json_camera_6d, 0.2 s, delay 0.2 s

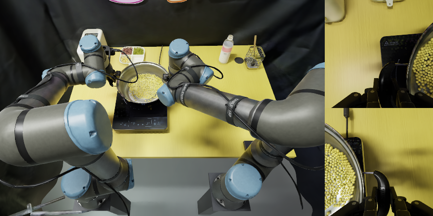R 72 -122 1015, 5 30 95, 100 7 -7, 24. L -265 -147 1040, 4 30 95, 100 7 -7, 24. Camera 959, -3 -53 -85
{"right": {"position": [0.072, -0.122, 1.015], "rotation": [0.085, -0.952, 0.295, 0.995, 0.066, -0.073], "gripper": 0.024}, "left": {"position": [-0.265, -0.147, 1.040], "rotation": [0.086, -0.952, 0.293, 0.995, 0.069, -0.068], "gripper": 0.024}}

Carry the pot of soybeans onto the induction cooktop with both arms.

{"right": {"position": [0.049, -0.127, 1.045], "rotation": [0.005, -0.956, 0.295, 1.000, -0.004, -0.030], "gripper": 0.000}, "left": {"position": [-0.289, -0.124, 1.056], "rotation": [0.006, -0.954, 0.298, 1.000, -0.002, -0.029], "gripper": 0.000}}
